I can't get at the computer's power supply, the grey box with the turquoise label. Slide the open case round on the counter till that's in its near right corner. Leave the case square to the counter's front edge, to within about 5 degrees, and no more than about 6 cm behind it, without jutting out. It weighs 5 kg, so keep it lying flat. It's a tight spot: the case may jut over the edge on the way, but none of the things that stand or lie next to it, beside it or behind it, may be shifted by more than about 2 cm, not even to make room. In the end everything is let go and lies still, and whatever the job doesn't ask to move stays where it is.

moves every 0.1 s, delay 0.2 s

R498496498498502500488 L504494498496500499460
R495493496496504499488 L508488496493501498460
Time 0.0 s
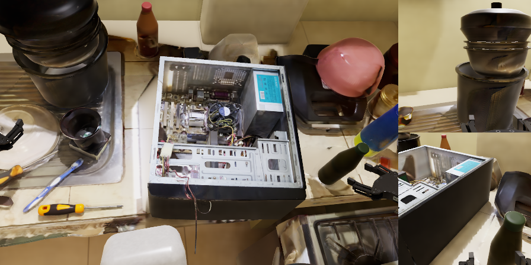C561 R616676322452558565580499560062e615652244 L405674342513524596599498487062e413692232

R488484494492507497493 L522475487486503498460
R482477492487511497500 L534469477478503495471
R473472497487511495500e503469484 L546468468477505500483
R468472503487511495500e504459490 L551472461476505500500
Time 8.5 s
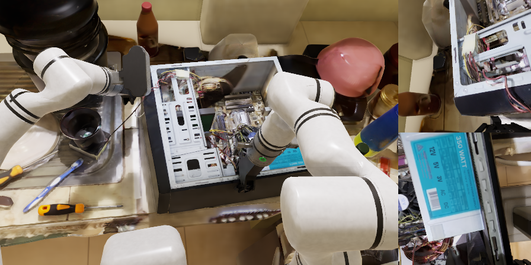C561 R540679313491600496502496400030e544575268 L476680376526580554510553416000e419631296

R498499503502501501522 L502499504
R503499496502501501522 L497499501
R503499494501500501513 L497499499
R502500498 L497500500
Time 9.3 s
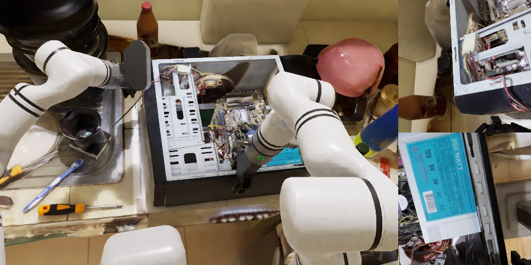C561 R540679315489599499499499400051e544575267 L476680380526580554508554416000e421629296

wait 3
R501488500 L497489499500500500515
R501477500 L495479497500500500515
R509463499500500500505 L492463490501500500540
R518454496500500500505 L489455483500500500540
R531459494500500500509 L487456474501500501536
R539467492500500501507 L486461466501500501518
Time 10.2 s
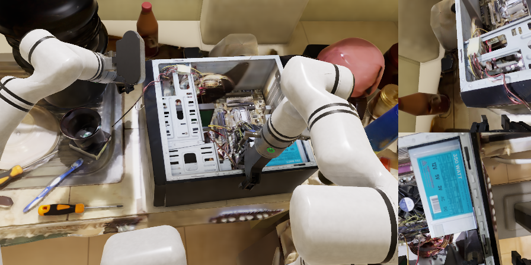C561 R544665314490599499499498400055e548574264 L473668376527580554509553416044e419625295

R531479493 L488475472501501501506
R518488496 L488487484
R507494498 L493496492
R502498499 L497499497
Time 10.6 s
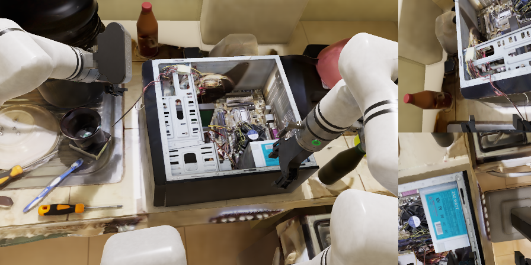C561 R557656312489599498499498400061e555573262 L469656365527579555508555417061e414619291

hold
hold
hold
hold
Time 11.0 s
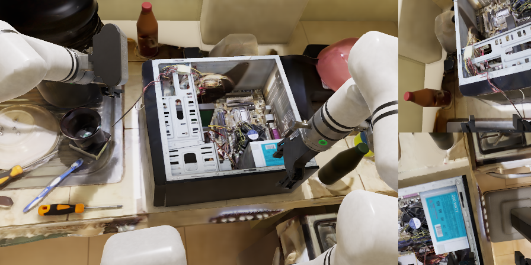C561 R557655311489599499499499400061e556573261 L468656365527579555508555417061e413618290

hold
hold
hold
hold
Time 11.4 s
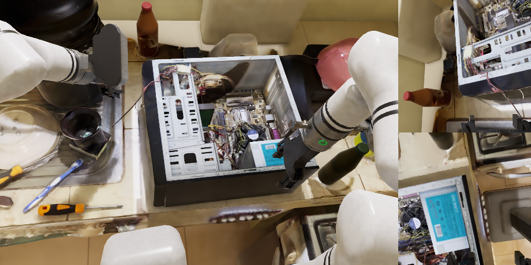C561 R557655311489599499499498400061e556573261 L468656364527579555508555417061e413618290

hold
hold
hold
hold
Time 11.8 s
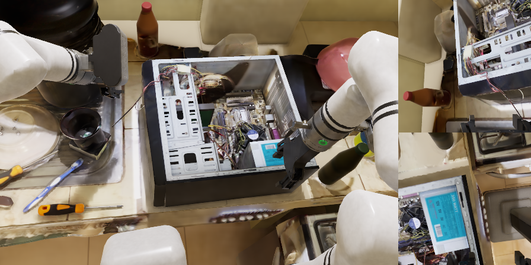C561 R557655311489599498499498400061e556573261 L468656364527579555508555417061e413618290

hold
hold
hold
hold
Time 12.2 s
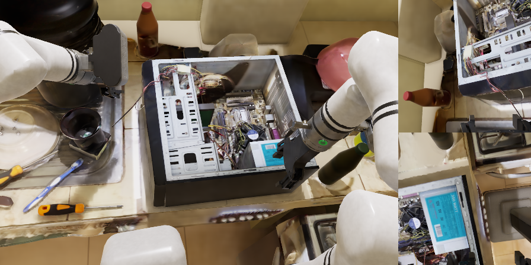C561 R557655311489599498499498400061e556573261 L468656364527579555508555417061e413618290

done
